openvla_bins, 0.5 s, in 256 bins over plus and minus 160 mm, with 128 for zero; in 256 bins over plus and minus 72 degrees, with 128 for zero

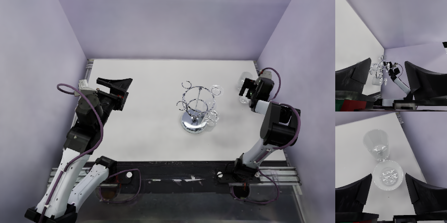R 469 -118 1074, 24 -51 82, 96 25 -12, 86. L -158 -89 726, 24 -78 58, 30 -51 -81, 86. Camera 957, 3 -51 -86

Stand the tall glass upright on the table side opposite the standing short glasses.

95 129 66 149 107 108 243 128 128 128 128 128 128 254
